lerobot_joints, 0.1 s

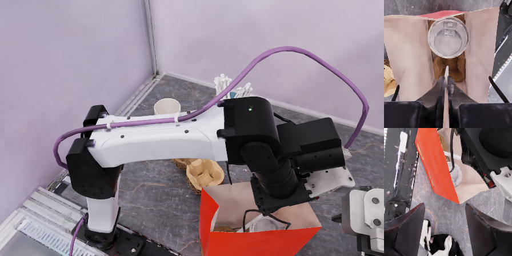R joints 40 57 95 -89 -31 -55, 83 -150 352, 7 73 -68, 94 17 29, 55. L joints -69 104 115 -74 -4 -6, 144 -60 259, 21 -41 -89, -89 -46 0, 4. Camera -119 -2 733, 61 27 -74, 41 -91 0
{"right_j1.pos": 40.4, "right_j2.pos": 57.4, "right_j3.pos": 95.0, "right_j4.pos": -89.2, "right_j5.pos": -30.6, "right_j6.pos": -55.1, "right_grip.pos": 64, "left_j1.pos": -69.4, "left_j2.pos": 104.3, "left_j3.pos": 115.3, "left_j4.pos": -74.1, "left_j5.pos": -3.5, "left_j6.pos": -6.2, "left_grip.pos": 4}

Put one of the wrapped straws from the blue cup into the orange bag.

{"right_j1.pos": 40.4, "right_j2.pos": 57.4, "right_j3.pos": 95.0, "right_j4.pos": -89.2, "right_j5.pos": -30.6, "right_j6.pos": -55.1, "right_grip.pos": 65, "left_j1.pos": -69.0, "left_j2.pos": 105.9, "left_j3.pos": 112.6, "left_j4.pos": -71.9, "left_j5.pos": -4.1, "left_j6.pos": -6.6, "left_grip.pos": 1}
